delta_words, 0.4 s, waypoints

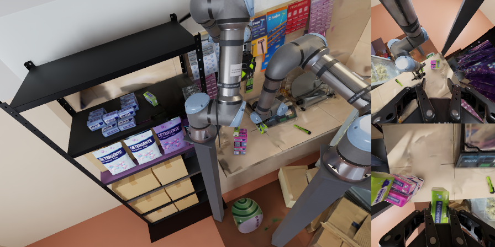R 373 1124 938, 0 100 0, 96 0 27, 37. L 246 727 1024, -6 95 -29, -98 0 18, 64. Camera 1428, -14 72 68, 98 19 0

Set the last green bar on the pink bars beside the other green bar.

R left 120 up 38 near 14 cw 25 close 37 L right 28 up 108 away 32 tipaway 17 tipright 3 close 1
